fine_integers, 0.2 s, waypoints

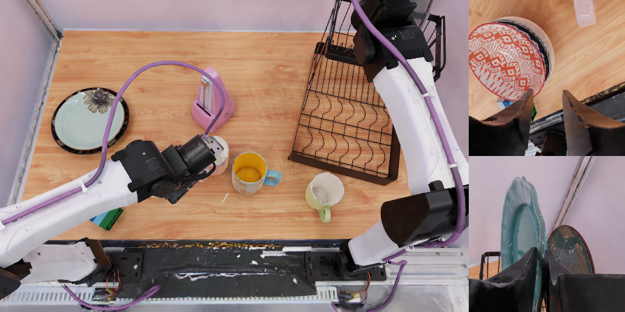R 506 -324 443, 89 -46 5, -45 -85 26, 7. L 179 123 136, 37 -1 -93, -67 -70 -26, 31. Camera -28 -12 819, 37 -2 -93, -1 -100 2
50622,-32419,44309,18592,-2016,18293,718,17939,12261,13555,-27227,11488,-5265,3067

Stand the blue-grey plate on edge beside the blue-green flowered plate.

50362,-33076,44919,18315,-2158,18233,0,18080,12868,12953,-26827,11578,-5027,2960
